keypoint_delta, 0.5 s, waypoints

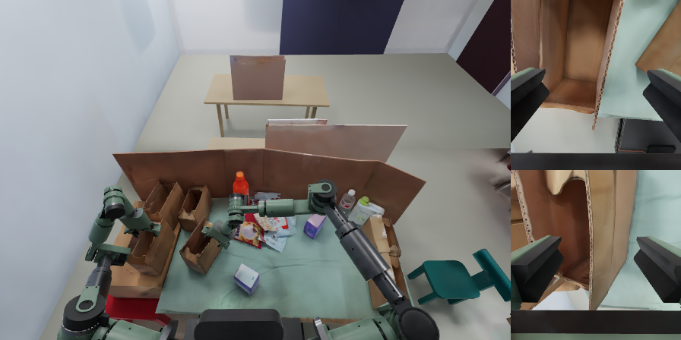R -205 1040 488, -40 90 19, 81 44 -40, 63. L -491 984 486, 0 100 1, 100 -1 4, 75. Camera 1254, 0 75 67, 100 1 0

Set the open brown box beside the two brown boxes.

R485532506503503496495498502 L502500499
